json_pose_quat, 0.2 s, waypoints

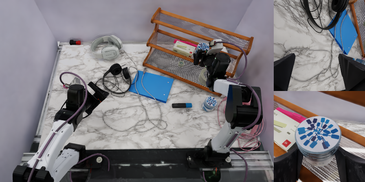R 520 -312 177, 98 13 -12, 14 -99 1, 60. L 270 214 139, 77 -23 -60, 31 -69 66, 89. Camera -160 37 961, 50 0 -87, 0 -100 0
{"right": {"position": [0.520, -0.312, 0.177], "rotation": [0.042, -0.746, -0.054, -0.663], "gripper": 0.060}, "left": {"position": [0.270, 0.214, 0.139], "rotation": [0.263, 0.844, 0.297, 0.361], "gripper": 0.089}}

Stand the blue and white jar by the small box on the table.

{"right": {"position": [0.518, -0.316, 0.177], "rotation": [0.029, -0.750, -0.039, -0.660], "gripper": 0.044}}
